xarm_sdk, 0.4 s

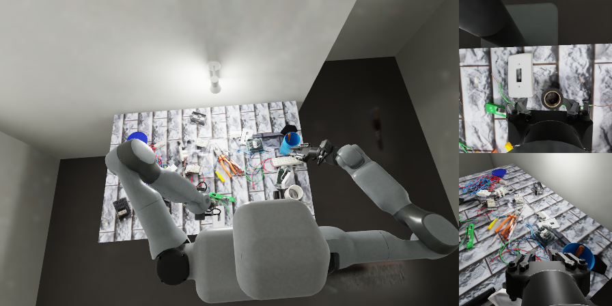R 439 -274 230, 38 56 -74, 83 -55 0, 29. L 214 172 71, 0 -1 -100, 0 100 -1, 78. Camera 53 41 1354, 33 -1 -94, -7 -100 -1
right.set_servo_cartesian([438.6, -274.3, 229.7, 179.8, -42.6, 56.4])
right.set_gripper_position(279)
left.set_servo_cartesian([214.3, 172.3, 70.6, -179.6, -0.1, 179.9])
left.set_gripper_position(740)

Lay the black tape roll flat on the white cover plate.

right.set_servo_cartesian([438.6, -274.2, 229.6, 179.8, -42.6, 56.5])
right.set_gripper_position(287)
left.set_servo_cartesian([227.6, 191.0, 69.1, -179.9, 0.1, 180.2])
left.set_gripper_position(727)
